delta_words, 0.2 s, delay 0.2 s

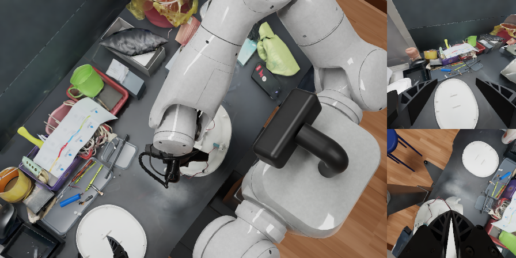R -41 952 139, -4 99 -16, -99 -1 15, 1. L -251 990 -79, -41 58 70, 86 0 51, 90. Camera 1209, 0 97 23, 100 0 0

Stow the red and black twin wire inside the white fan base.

R left 3 down 10 away 22 tipaway 4 cw 1 tipleft 1 close 1
